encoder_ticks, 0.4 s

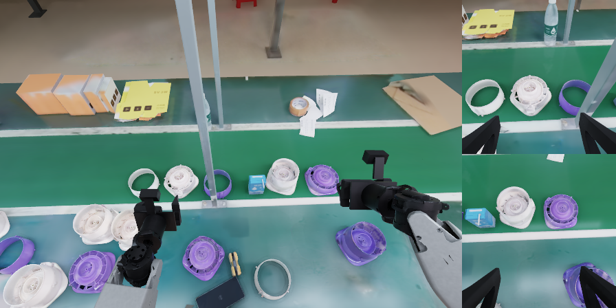R joints 15 -39 6 135 -80 -54 -59, 442 -262 388, 65 0 -76, 0 -100 0, 71. L joints -32 13 1 -125 14 28 -8, 439 261 310, 91 0 -42, 0 -100 0, 71. Torso joints -87. Base. Head 0 55. Camera 162 61 937, 58 1 -82, 0 -100 0
2220,1604,2120,3580,1136,1434,1375,71,1688,2195,2055,626,2209,2363,1960,71,-87,0,0,2048,2048,2675

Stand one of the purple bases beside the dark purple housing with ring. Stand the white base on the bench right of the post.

2218,1601,2122,3571,1144,1434,1399,72,1695,2195,2055,631,2211,2383,1962,72,-87,1,0,2048,2048,2675
